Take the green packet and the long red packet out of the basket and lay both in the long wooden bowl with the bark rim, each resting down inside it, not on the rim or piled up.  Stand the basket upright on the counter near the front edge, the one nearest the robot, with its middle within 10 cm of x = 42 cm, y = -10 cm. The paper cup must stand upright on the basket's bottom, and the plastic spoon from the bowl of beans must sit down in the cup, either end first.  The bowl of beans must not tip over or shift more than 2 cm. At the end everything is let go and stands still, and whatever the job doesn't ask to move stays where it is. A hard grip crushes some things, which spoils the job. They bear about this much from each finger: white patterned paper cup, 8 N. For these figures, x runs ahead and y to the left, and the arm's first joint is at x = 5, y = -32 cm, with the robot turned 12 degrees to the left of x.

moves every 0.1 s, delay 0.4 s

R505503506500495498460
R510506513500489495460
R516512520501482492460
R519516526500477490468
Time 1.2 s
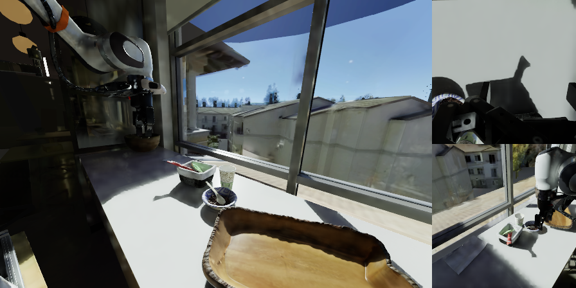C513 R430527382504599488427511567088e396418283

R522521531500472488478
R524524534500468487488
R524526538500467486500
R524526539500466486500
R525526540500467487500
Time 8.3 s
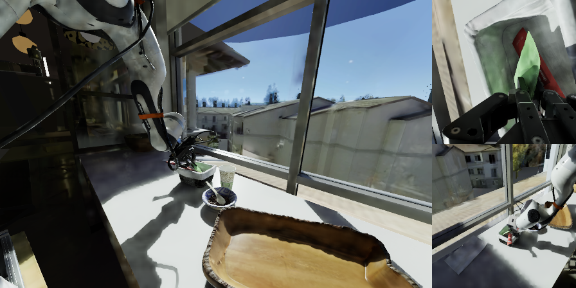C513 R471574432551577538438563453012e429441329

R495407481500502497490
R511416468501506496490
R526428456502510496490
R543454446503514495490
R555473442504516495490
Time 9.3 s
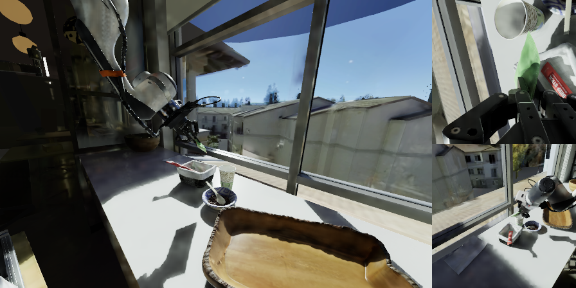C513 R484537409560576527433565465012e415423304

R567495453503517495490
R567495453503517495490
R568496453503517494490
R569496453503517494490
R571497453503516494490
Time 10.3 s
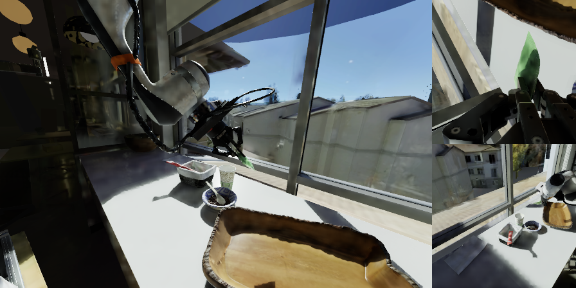C513 R529538361570571497429570497012e422423297

R580510455502517492490
R575528460501518491490
R571543465501519491490
R560561476501518491490
R553573484500516492490
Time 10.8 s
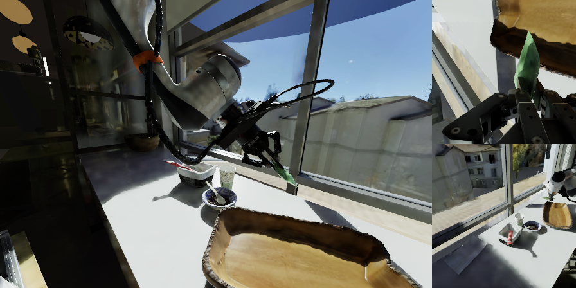C513 R554540335570568479434573516012e434428299

R544573491500512492490
R538568496500510493490
R531553503501504494490
R525540509502500495490
R522520510502498495490
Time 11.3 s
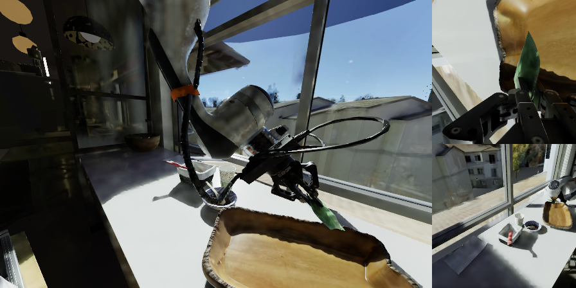C513 R567564321565566463442575531012e449440306

R519507510502498496490
R516498508502498496490
R513495507501498497490
R512495506501498497538
R512495506501498497538
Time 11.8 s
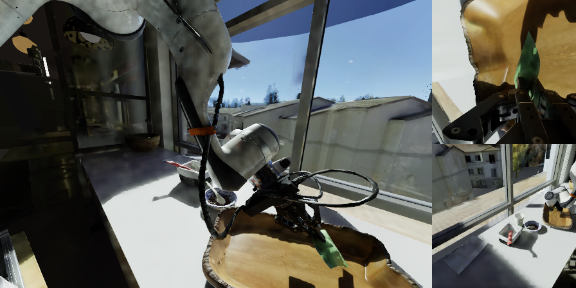C513 R569577320564566460443575533012e457450311

R512495506501498497537
R512495506501498497527
R512495506501498497517
R511496506501498497507
R509499506
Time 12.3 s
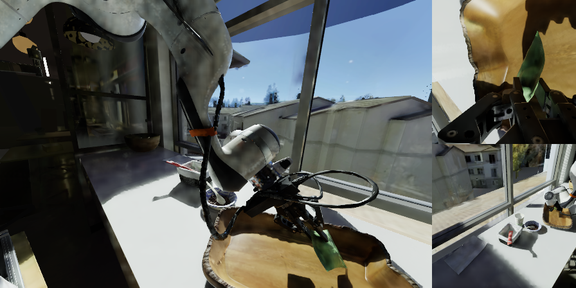C513 R569577321564565460443576533033e458450311

R506501504
R503503503
R501504502
R500503502
R500502501
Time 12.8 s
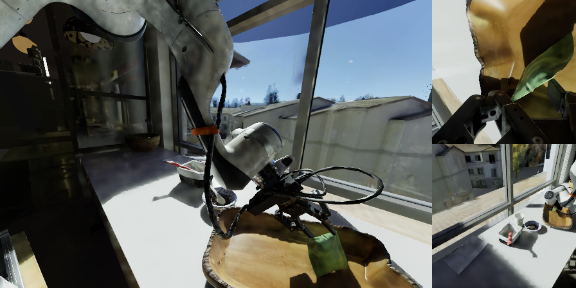C513 R572575322566564461445577532050e458450311

hold
hold
hold
hold
hold
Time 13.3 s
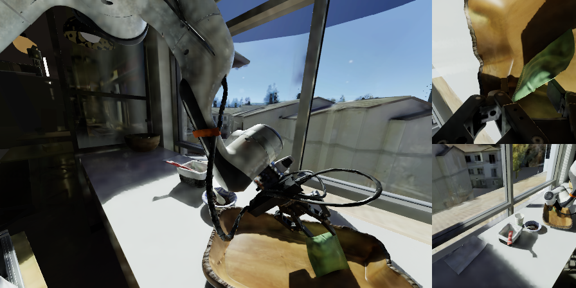C513 R572576322567564462445577532050e458450312

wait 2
R487486501499501502500
R474473502497502502500
R461461512498499505500
R450451519499495507500
R440449528499487511500
R433450532499481514500
R429456536498475517500
R429461538498472519500
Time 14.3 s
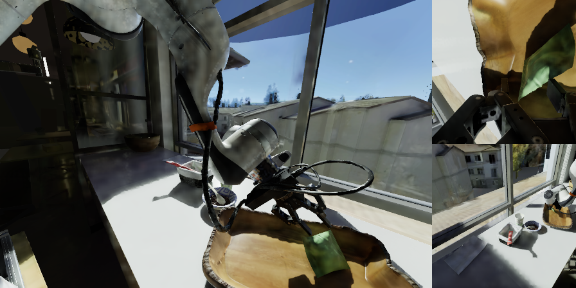C513 R567568328567565464442576530050e452444310

R431467538498471518500
R435470537498472517500
R439476534498473516500
R443480532498474515500
R447484530498475514512
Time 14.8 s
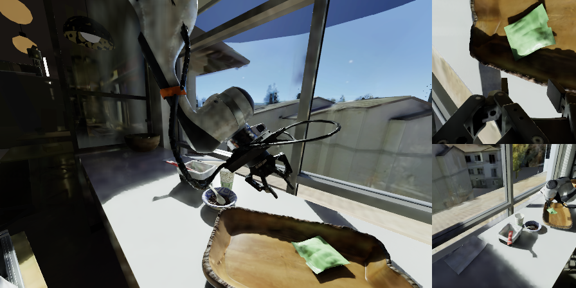C513 R547553347562577485423563508050e438431304

R449487529498475513512
R450491526497476513510
R450494523495477513500
R452498527495476514500
R454502531496476515500
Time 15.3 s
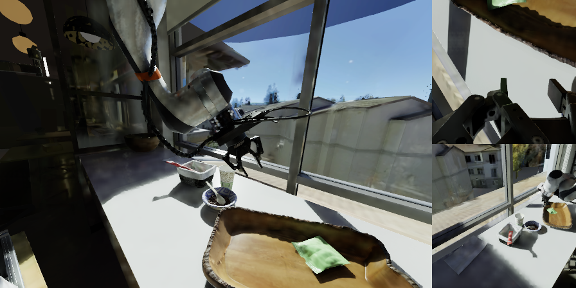C513 R531547361550586501415550484062e429426300

R451506534496474516500
R448508536497473516500
R444509541497470517500
R442510546498469519500
R441511550498468520500
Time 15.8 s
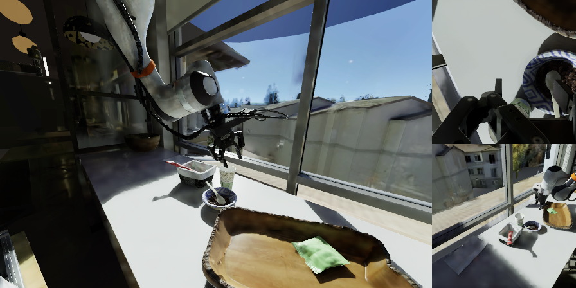C513 R515547376533594512416535458062e425424300

R440512554499467521500
R440513556499466521500
R440513557500466522500
R440512558501467522500
R440511558501467523500
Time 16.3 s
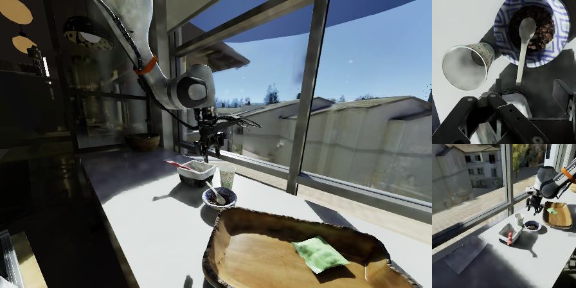C513 R493550394507598517433518428062e426426304

R442511558500466522500
R443511558499466521500
R444510557500467521500
R444509556500469520500
R453507545501477516500
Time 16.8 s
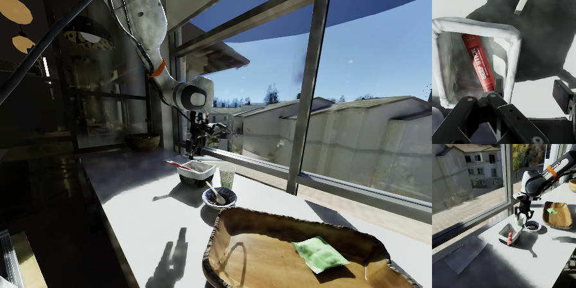C513 R469555415476596511468503405062e435435315

R461504536501484512500
R476500521501490508500
R486496510501493505500
R493492504501494504500
R494491501500495503500
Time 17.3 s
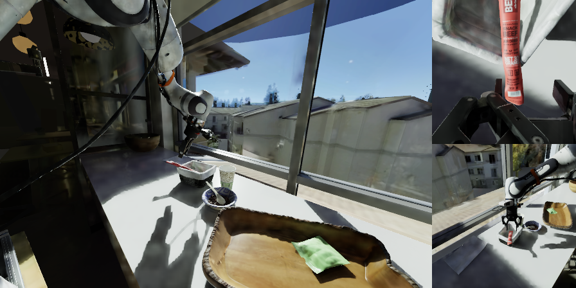C513 R451560431458591501495499400062e443447326

R494491500500495503500
R493493499500495503500
R494495500500496503500
R495497500500498502500
R498499500
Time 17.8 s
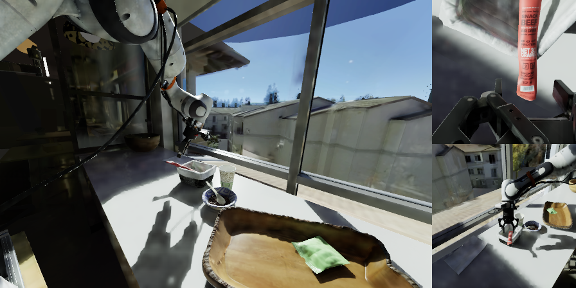C513 R450560433456590501497499400062e444450329

hold
hold
hold
hold
hold
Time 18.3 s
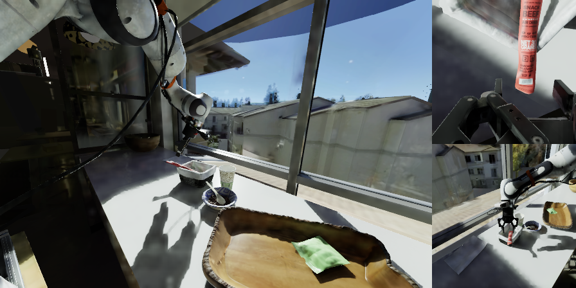C513 R449559433454589499501499400062e445451329

hold
hold
hold
R495509499502499499500
R490519498503498498500
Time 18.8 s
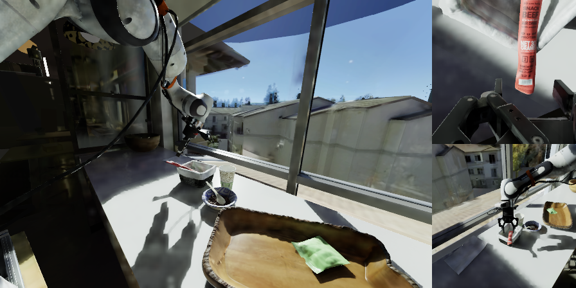C513 R449558433454589499501500400062e445451329

R487528495503498498500
R486535493502498497500
R486535494500500497500
R487532496499502496500
R488529498499502497500
R488527499500502496500
R492519499500502497500
R496512499500502497500
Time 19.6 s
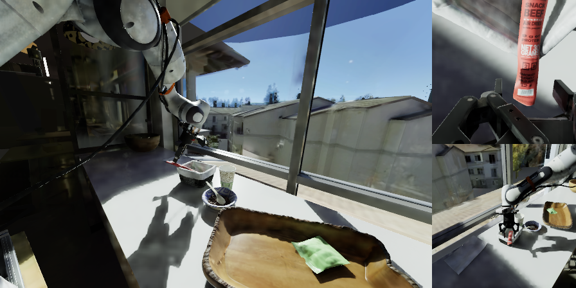C513 R444568432454589499503500400062e446453330

R498504499499501498500
R499500499499501499500
R499500499499501499460
R499500499499501499460
R499500499499501499460
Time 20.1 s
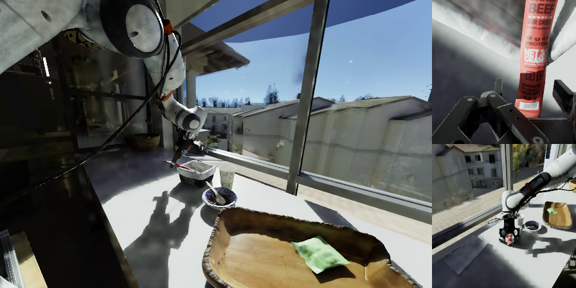C513 R440574431453588499503500400062e446455332

R499500499499501499460
R499500499499501499462
R499500499499501499472
R499500499499501499478
R500500499500501499480
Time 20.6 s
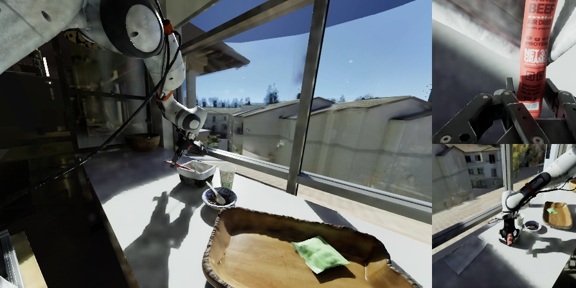C513 R440574431453588499503500400028e446455332

R501500498500500499480
R501500498500500499480
R501500498
R501500498
R501499498
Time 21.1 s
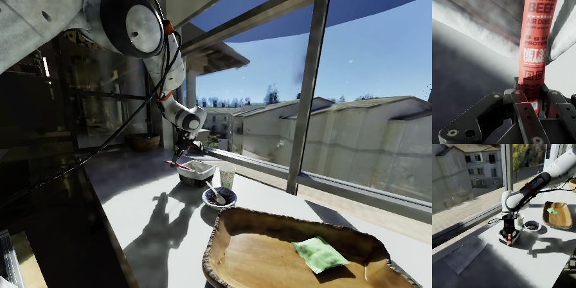C513 R439574432453588499502500400020e446455332

hold
hold
hold
hold
hold
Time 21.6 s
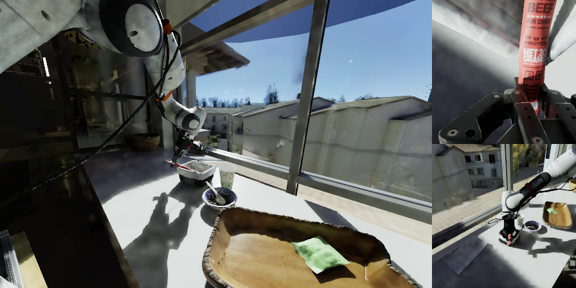C513 R440574431454589498503499400020e446454332

hold
hold
hold
hold
R500489497500501491490
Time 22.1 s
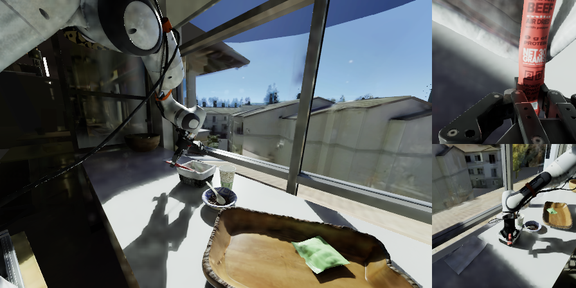C513 R440574431454589498503499400020e445453331

R500478492500502482490
R493454490500502474490
R485434488500501468490
R484420480501502467490
R488416471502503467490
R510440451502504477490
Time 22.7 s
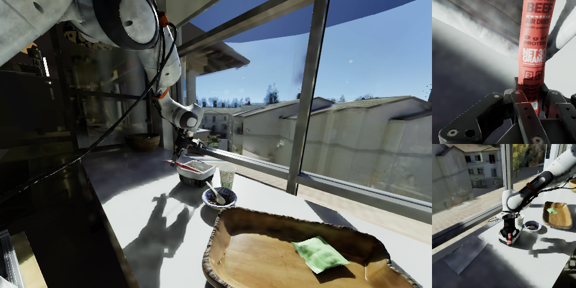C513 R440570431464593500500500400020e439447328

R530466435501505488490
R551491425500507494490
R560505423500509498490
R561509425500508499490
R557508427500508500490
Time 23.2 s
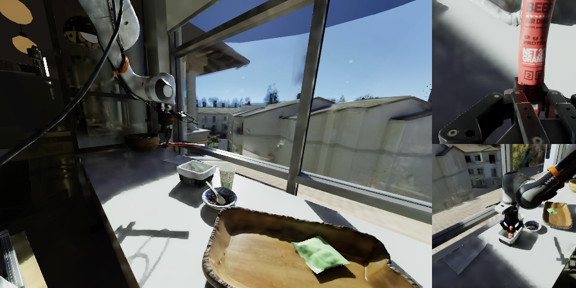C513 R437543421496600503496503400020e419428314

R553505430500507499490
R551503431500507499490
R550503432500506499490
R551503433500506499490
R553504432499506498490
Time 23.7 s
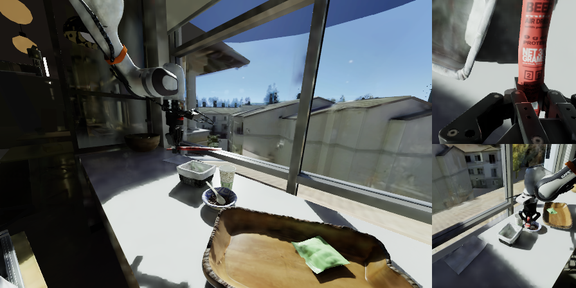C513 R459545395497600503483503402020e413422301

R555504431498505498490
R557506433498505499490
R560507436497505500490
R561508436497506500490
R561508435497505499490
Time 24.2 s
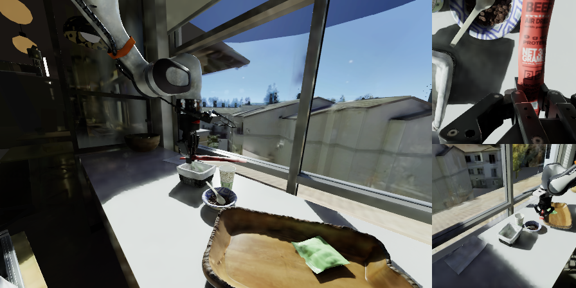C513 R483547366499600503469502405020e411420293

R561516436497505499490
R562522437498504500490
R559541444498502500490
R555557450497501500490
R545575461497499501490
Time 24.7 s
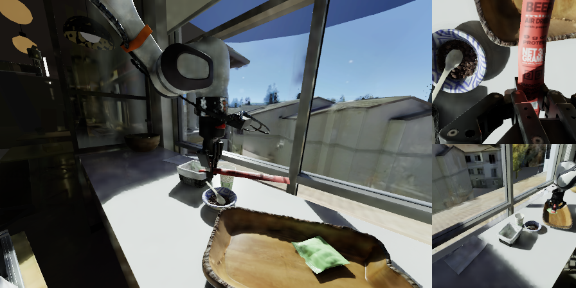C513 R502548342501600502459502409020e415420290

R537588470497497501490
R529588479498496501490
R524584484498496502490
R518568492498497502490
R514553498499498502490
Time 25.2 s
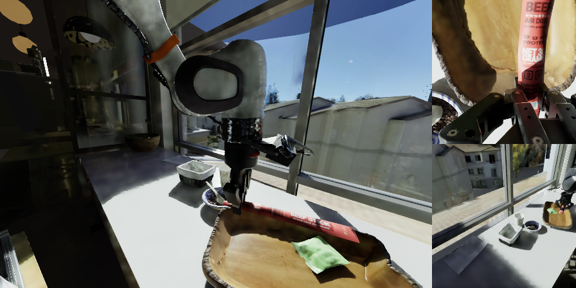C513 R518568320503600502453503412020e431426292

R510533502499498501490
R508518504500497502490
R505508504500497502490
R502503504500497503490
R501503503500497503528
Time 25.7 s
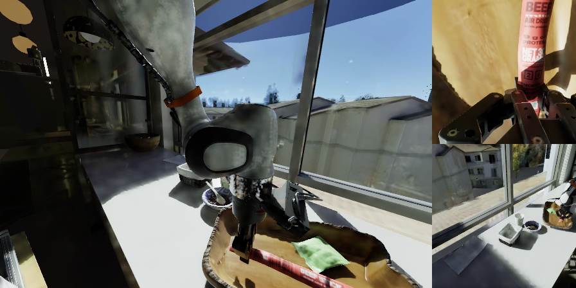C513 R521587316502600500452501412020e446434296

R501503503500497503528
R501503503500497503528
R501503503500497503519
R501503503500497503510
R501504503500498503500
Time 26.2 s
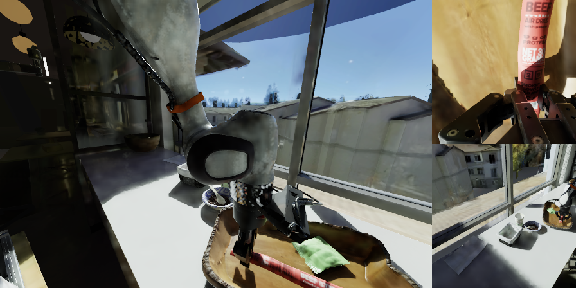C513 R521588316502600500452501412028e448435296

R501504502
R501505501
R501505500
R500504500
R500503500
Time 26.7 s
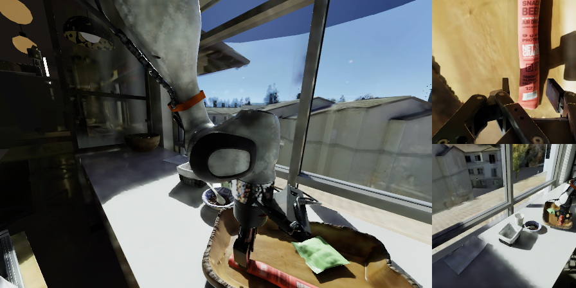C513 R521588317500600501453501412048e449436296

hold
hold
hold
hold
hold
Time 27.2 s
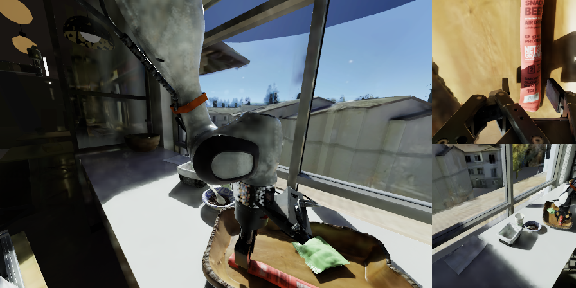C513 R521589317499600500454500411048e448435295

R493482502500501500500
R487466504501503501500
R483442508502503500500
R481422511502504499500
R474413521503504498500
R468413529504504498500
R460431547505504496500
R456451562506504495500
R451479572505503496500
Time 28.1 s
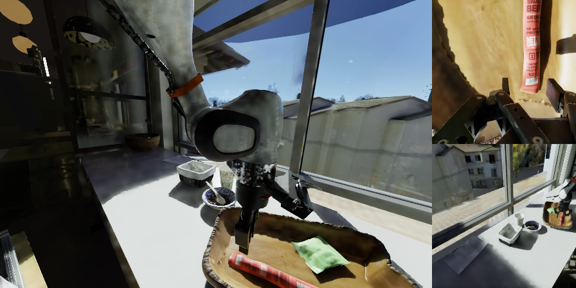C513 R520569322499600502454501411048e437429293

R449499575503503497500
R450510577503503498500
R454514578504503498500
R455516578504503498500
R456517578504503498500
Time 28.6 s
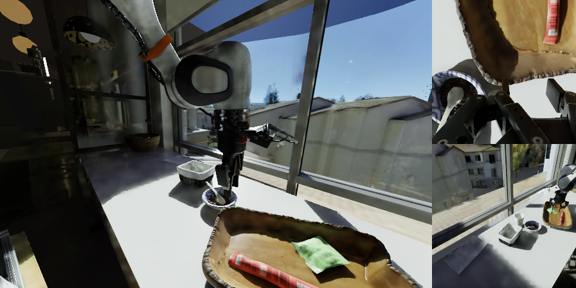C513 R508554344504600506453507412048e422422293

R457517579504503499500
R458516581504503499500
R459515583505503499500
R459515584505503499500
R459516580503503499500
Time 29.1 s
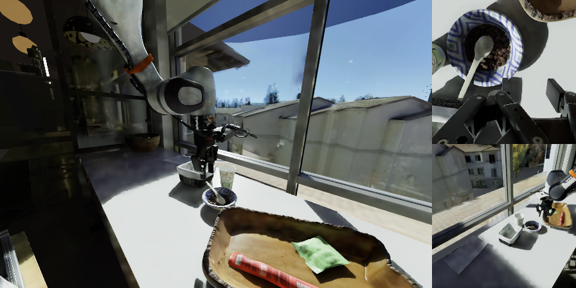C513 R488559376506599509452511413048e422424301

R460516575501503499500
R464512563502502500500
R468509551503501500500
R481506531
R492503517
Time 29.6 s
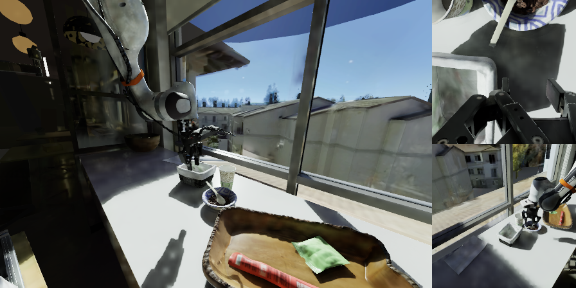C513 R471563404508599512452515414048e425428311

R498502508
R500502504
R499502503
R499502503
R499502503
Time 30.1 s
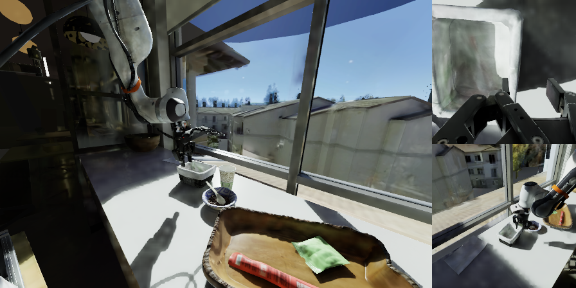C513 R465564414508599514452516414048e427431317

R499502503
R499501503
R500500502
hold
hold
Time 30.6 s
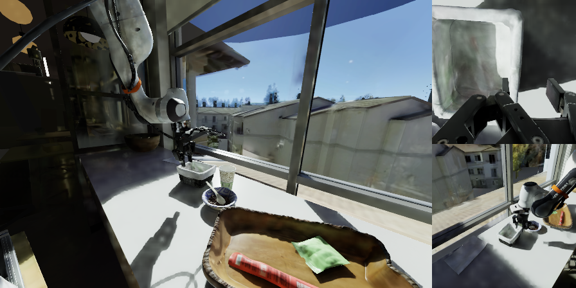C513 R465564414508599514451516414048e427431317

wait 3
R504513507
R509526515501501499500
R510537517
R508543515
R506542512
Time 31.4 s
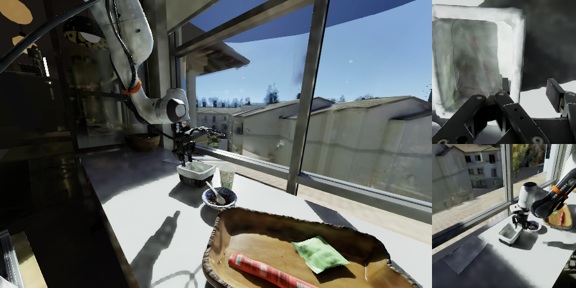C513 R465565415509598515451517414048e428433320

R505538510
R504533509
R504530508
R502520505
R501510503
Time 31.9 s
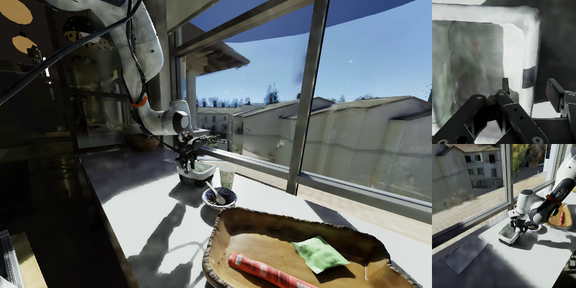C513 R467579418509598515451518415048e432439326

R499502500500500501500
R498496497499500501500
R498495497499499501460
R498495497499499501460
R498495497499500501460
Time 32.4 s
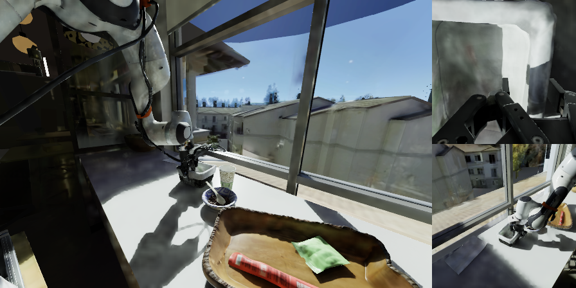C513 R468587420509598515451518415048e435445330

R498495497499500501465
R498495497499499501475
R498495497499500501486
R499496497499500501491
R500496497499500501491
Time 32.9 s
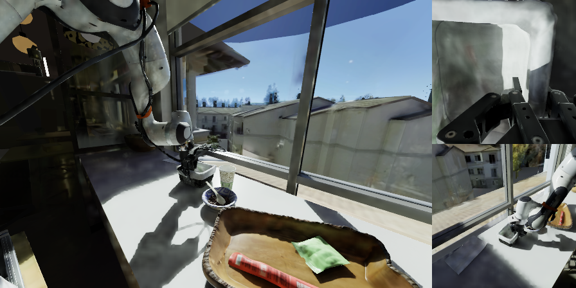C513 R468587420509598515451517415012e435444330

R500497498500500501491
R500498498
hold
R499500499
R498500499
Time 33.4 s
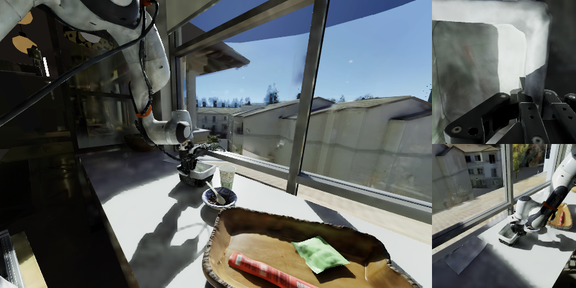C513 R467586419508599514451516415009e435444330

R498500499
R498500498
hold
hold
hold
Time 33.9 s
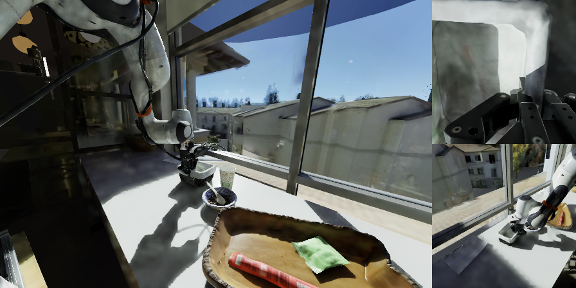C513 R467585419508599514451516415009e435444329

hold
hold
hold
hold
hold
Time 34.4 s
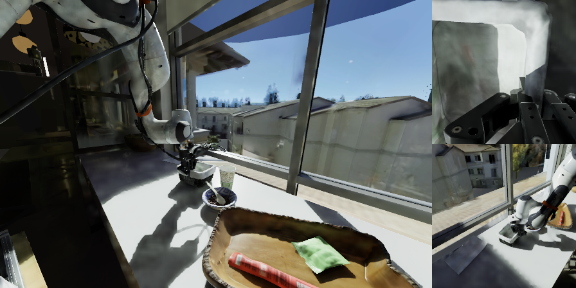C513 R467585418507599514450516415009e434442328

R498486496499501501491
R495472491499503501491
R486457487500504500491
R478448485502506499491
R460459474502508498491
R446474463501511497491
R434489455500513498491
R427496455501514498491
R426497456501514498491
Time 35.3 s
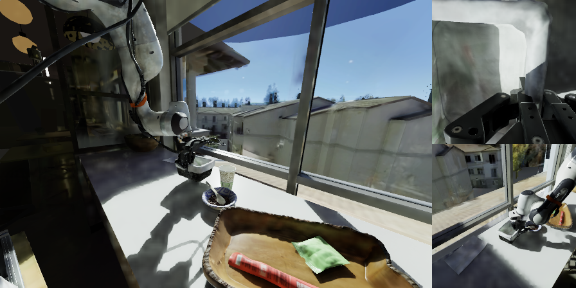C513 R461572415508598516446518418009e428435322

R427496458502514499491
R430495461502514499491
R433496463503513499491
R443509474502511499491
R450523484502508500491
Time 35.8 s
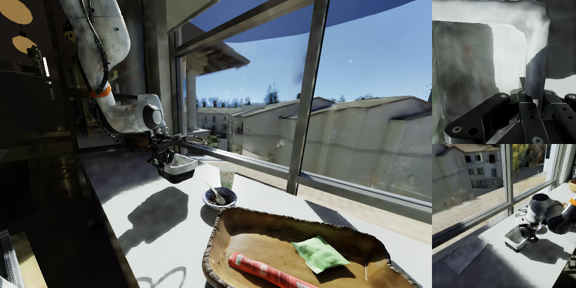C513 R432572399510599513433516427009e415426313

R468533495502505500491
R484539502501503501491
R495537505
R500533508
R500522511
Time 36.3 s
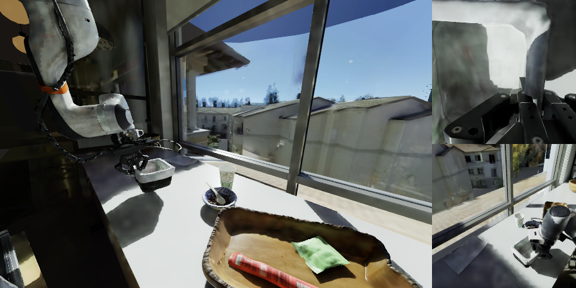C513 R412577388512598512427517434009e409425312

R499513512
R499505511501500499491
R500501509
R500500508500500498540
R501500508500500498540
